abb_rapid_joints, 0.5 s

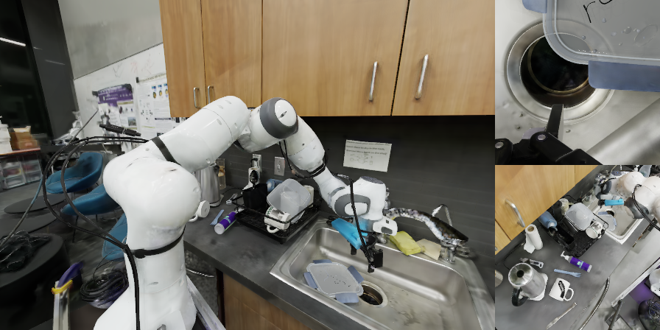R joints 6 60 -27 -89 42 143 -10, 656 -205 86, 6 0 -100, 53 85 3, 89. Camera -97 -399 638, 65 72 -24, 74 -67 -1
MoveAbsJ [6.5,60.1,-27.0,-89.4,42.2,142.9,-10.1], vmax, fine, tool0;
g_MoveTo 89.2;

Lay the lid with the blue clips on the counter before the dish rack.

MoveAbsJ [6.2,66.4,-28.0,-80.7,40.4,138.3,-2.6], vmax, fine, tool0;
